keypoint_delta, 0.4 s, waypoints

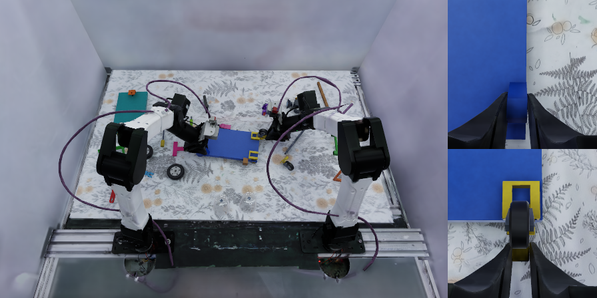R 159 886 576, -84 52 13, 15 0 99, 13. L -75 883 512, 71 70 -10, -15 0 -99, 14. Camera 937, -1 86 50, 100 1 0

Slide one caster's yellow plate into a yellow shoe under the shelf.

R484499504502500513498500486 L500500500502500514498500486
